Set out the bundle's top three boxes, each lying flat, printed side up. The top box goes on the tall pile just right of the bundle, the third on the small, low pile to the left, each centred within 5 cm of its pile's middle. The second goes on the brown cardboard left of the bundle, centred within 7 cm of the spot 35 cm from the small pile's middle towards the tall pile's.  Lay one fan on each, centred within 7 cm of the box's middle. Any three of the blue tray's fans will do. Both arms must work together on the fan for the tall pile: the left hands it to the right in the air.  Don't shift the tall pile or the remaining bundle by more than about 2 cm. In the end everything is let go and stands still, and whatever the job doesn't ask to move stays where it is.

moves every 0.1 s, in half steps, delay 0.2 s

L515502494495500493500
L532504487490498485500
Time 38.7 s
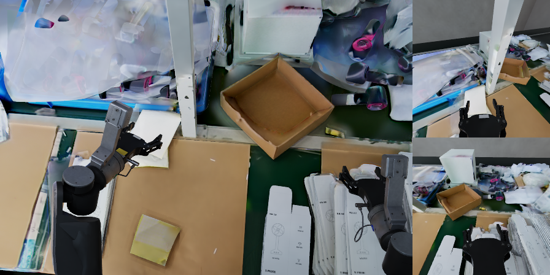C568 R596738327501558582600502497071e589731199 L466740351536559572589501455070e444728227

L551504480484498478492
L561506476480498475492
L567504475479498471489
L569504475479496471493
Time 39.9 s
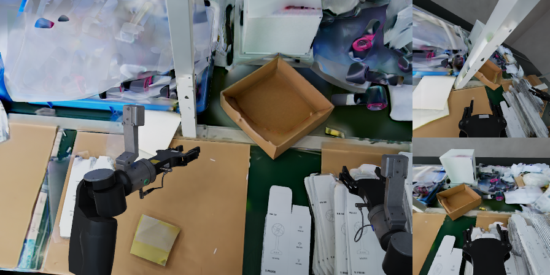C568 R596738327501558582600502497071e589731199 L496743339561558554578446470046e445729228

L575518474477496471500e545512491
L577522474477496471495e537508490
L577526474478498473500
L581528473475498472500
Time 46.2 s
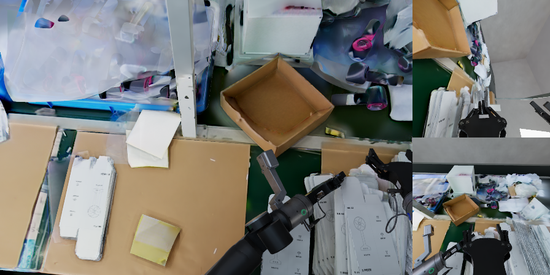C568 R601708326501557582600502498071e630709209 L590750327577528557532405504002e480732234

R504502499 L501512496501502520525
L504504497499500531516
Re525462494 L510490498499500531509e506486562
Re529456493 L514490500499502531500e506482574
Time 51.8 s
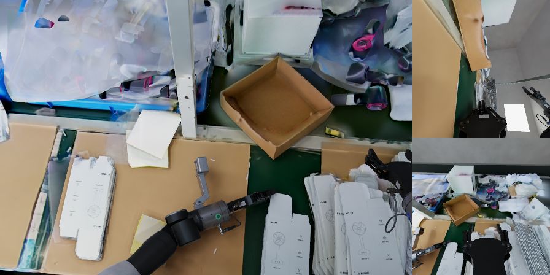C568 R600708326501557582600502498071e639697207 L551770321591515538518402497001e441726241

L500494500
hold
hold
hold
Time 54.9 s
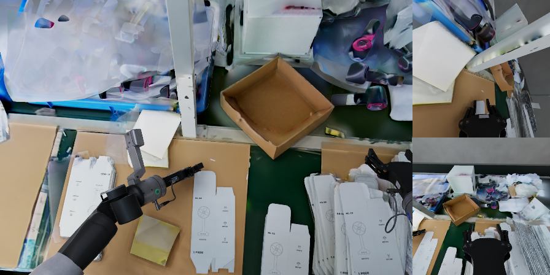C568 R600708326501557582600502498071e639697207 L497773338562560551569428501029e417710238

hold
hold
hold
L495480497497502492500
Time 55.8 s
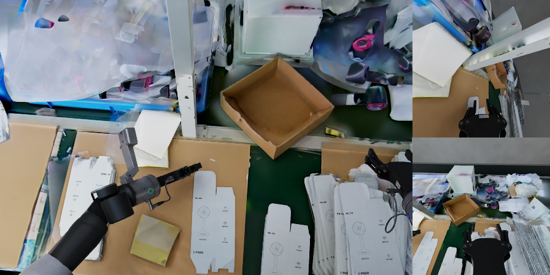C568 R600708326501557582600502498071e639697207 L498766334570555547560420503029e414707236

L602506439490504477500
L602506439490504477500e547546474
L596504444490506477500e547544474
L591502447491504479500
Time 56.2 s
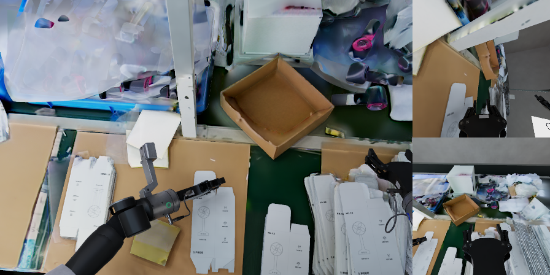C568 R600708326501557582600502498071e639697207 L518766322579545541546412508029e419713233

L574504456493502483500
L564504459494504485500
L548504470494502489500
L537502480497502492500
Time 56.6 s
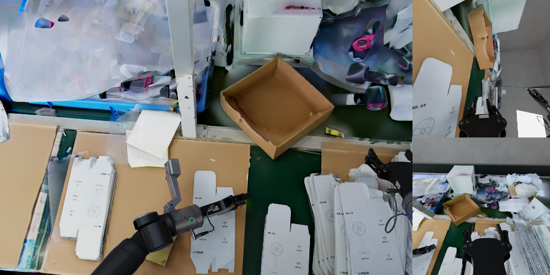C568 R600708326501557582600502498071e639697207 L532766314585537537536407511029e426719229

L520500489
L509500494
L504498499
L504498499
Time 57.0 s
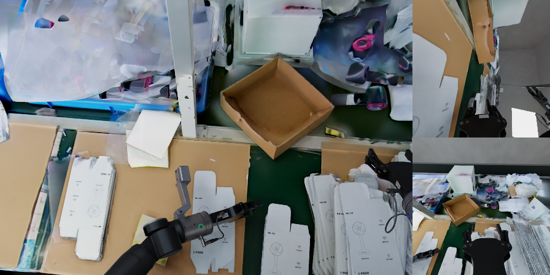C568 R600708326501557582600502498071e639697207 L537767311587535535533406513029e429721228

L504498499
hold
hold
hold
hold
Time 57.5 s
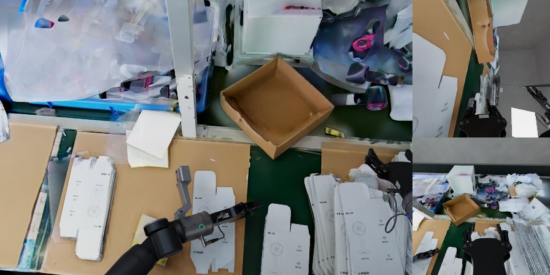C568 R600708326501557582600502498071e639697207 L538766310587534535532406513029e429721229

L509512503
L515522506
L519528507
L520528509
L524522510
L526516510
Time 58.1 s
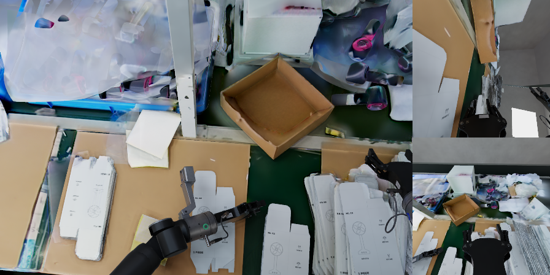C568 R600708326501557582600502498071e639697207 L541771312587534535532406512029e432723230

L530508513
L532504513
L522500509
L513500506
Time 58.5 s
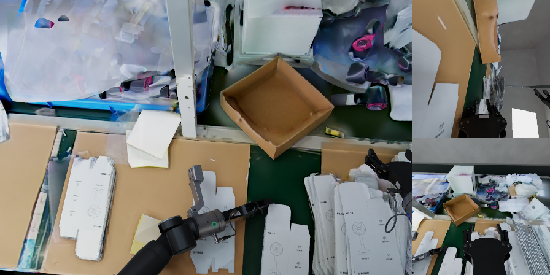C568 R600708326501557582600502498071e639697207 L546774314587534535532406512029e437726232

L511502506
L509496503507500493500
L502490500516502483500
L497494496518502483487
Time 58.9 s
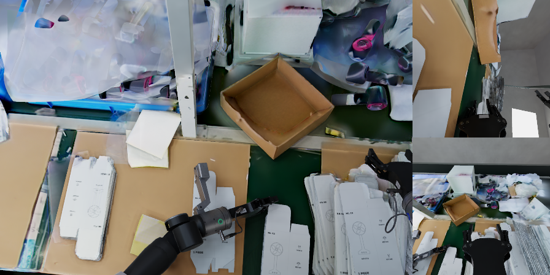C568 R600708326501557582600502498071e639697207 L550773315588532535531405511029e440727234

L495498497516502485487
L498500498511502490475
L501504504505500495482
L503492504502500498493
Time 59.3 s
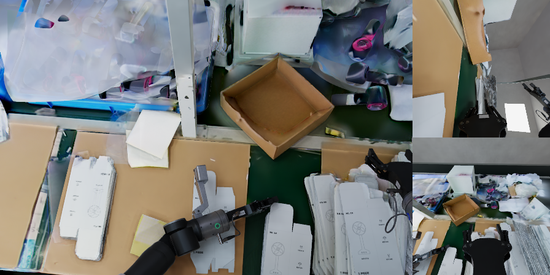C568 R600708326501557582600502498071e639697207 L550771315591516537518402498007e440727234

L504484499
L502486500
L496496501
L494502501e503502491
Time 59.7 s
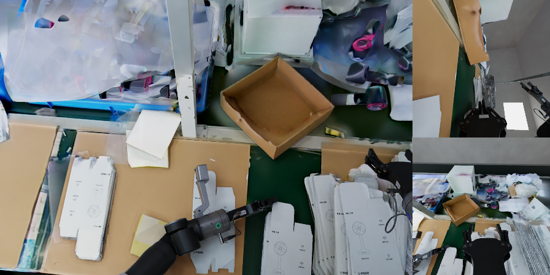C568 R600708326501557582600502498071e639697207 L551768315592515537517401497002e441727234

L496502501e505502491
hold
hold
hold
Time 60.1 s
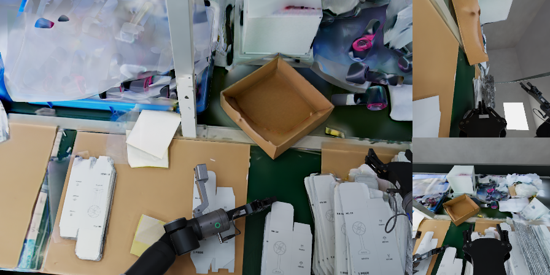C568 R600708326501557582600502498071e639697207 L551768316592515537517402497002e441727233

L470494503
L440488507
L415466514
L409444510
L395454515502492502499
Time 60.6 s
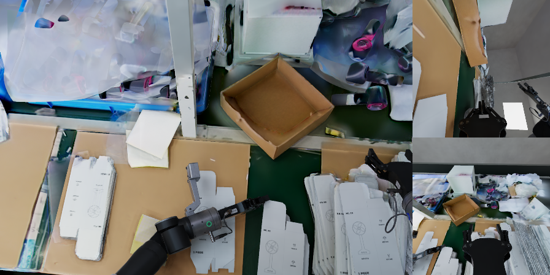C568 R600708326501557582600502498071e639697207 L543766316592515537517401498002e436725232

L383476519501488504499e445462462
L380494519499486504499e454464463
L378496523501484504499
L378502521501484506499
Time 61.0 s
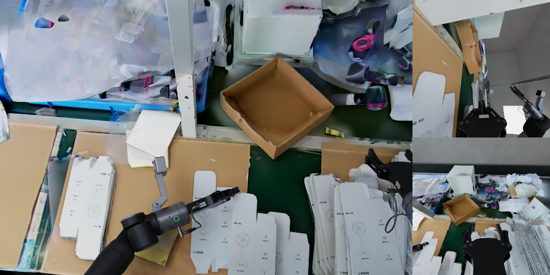C568 R600708326501557582600502498071e639697207 L522758319589515542518402499002e424717227

L378502521501484504499
L378502519499484504499
L376504520499484506499
L376502520499484504499e482474477
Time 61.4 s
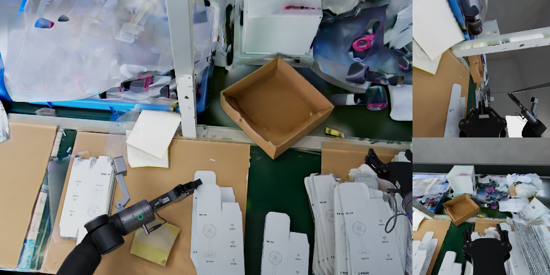C568 R600708326501557582600502498071e639697207 L495757325583517553519402501002e415708222

L378502521499484504499e489480480
L376500524501484504499
L376500522501484504499
L376502522499484504499
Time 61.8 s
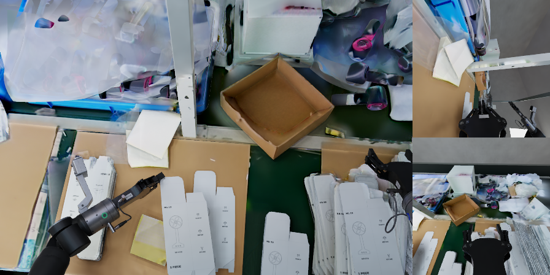C568 R600708326501557582600502498071e639697207 L471757329576519562521402504002e411703219

L378502521499484504499
L376500522499484504499e496494501
L376498522499484504499e498498502
L376498524501482504499
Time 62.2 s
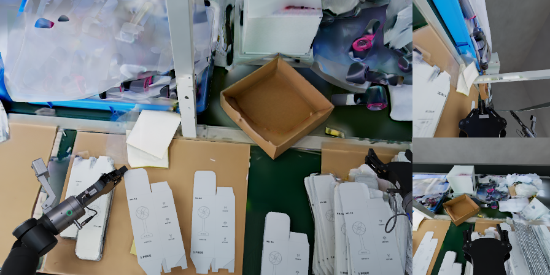C568 R600708326501557582600502498071e639697207 L450757333570521569523403506002e408699219

L378498523501482504499
L376496524501484504499
L378494523501484504499
L392506521499486506499
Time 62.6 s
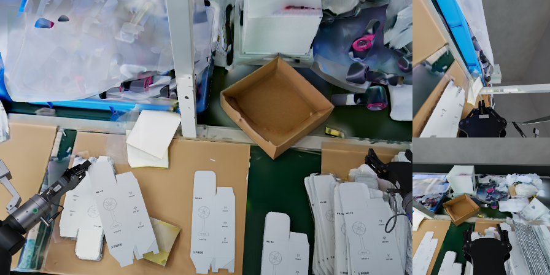C568 R600708326501557582600502498071e639697207 L422757338559522577524403510002e407698223

L406518517499490506499
L425530514497494507499
L437538512495494509499
L457534509497496507499
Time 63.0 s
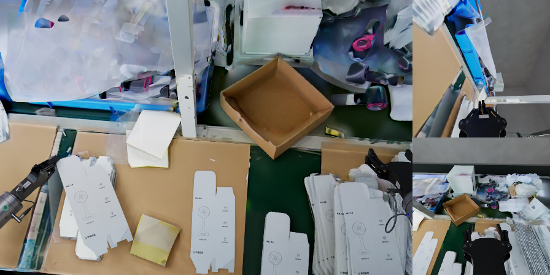C568 R600708326501557582600502498071e639697207 L405760340553525581527404513002e407698230

L469528507499498504499
L486526502497500505515
L498524498497500507515
L506512499493500517525
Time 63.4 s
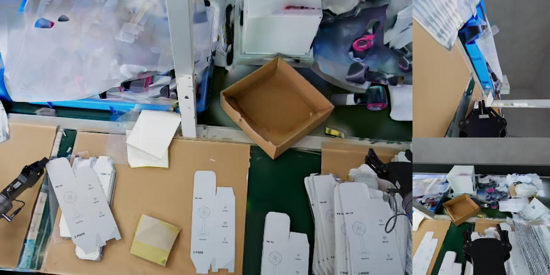C568 R600708326501557582600502498071e639697207 L396767341551530581531406515003e409700238

L510504498486500527516
L510496496484502529509
L508500497484502529500e490484461
L505502495486502527500e493488467
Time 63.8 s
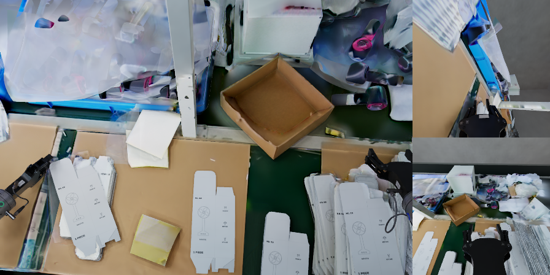C568 R600708326501557582600502498071e639697207 L397770342543545578546415524029e407698232

L503494495490502524500
L498496486491502518500
L492490485496502511500
L492496489499500506500
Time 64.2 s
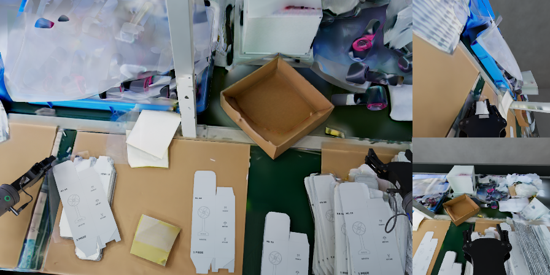C568 R600708326501557582600502498071e639697207 L397770341536558573559425530029e405694227

L497498496
hold
hold
hold
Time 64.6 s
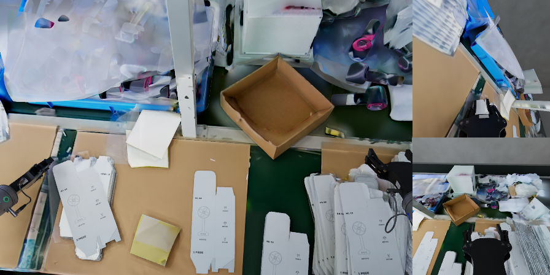C568 R600708326501557582600502498071e639697207 L396769339533560573562428531029e404692225

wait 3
L500486500503500491500
L500468502507500483500
L503446520517502481500
L508434535524502484500
L518432562527504502500
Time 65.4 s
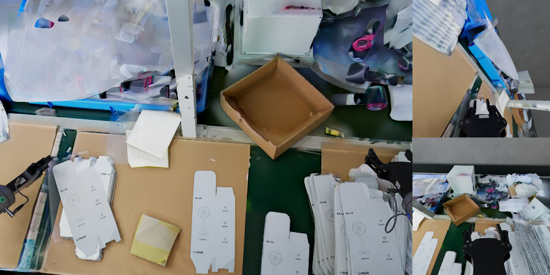C568 R600708326501557582600502498071e639697207 L397765340538554575556422527029e404692225

L527438579527506520500
L544440586526510526500
L550442587524510526500
L562450587519510529500e512522539
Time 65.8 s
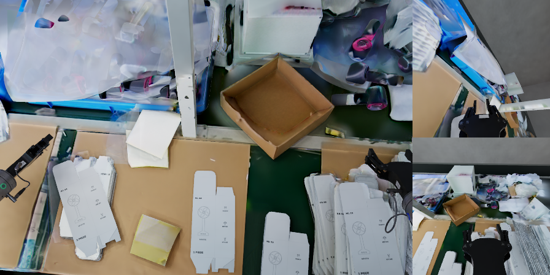C568 R600708326501557582600502498071e639697207 L401753352539541582561421511029e404694228

L574460585513510532500e515524544
L592472581505510530506
L599484575497510531506
L606488568493512532507
